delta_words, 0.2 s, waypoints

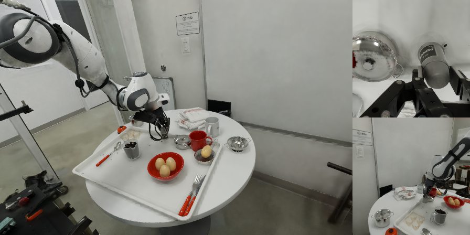R -142 487 822, 12 97 20, -85 -1 53, 37. Camera 585, -7 46 89, 99 14 0

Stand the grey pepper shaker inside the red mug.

R right 15 up 83 near 25 tipnear 2 cw 2 tipleft 1 close 36
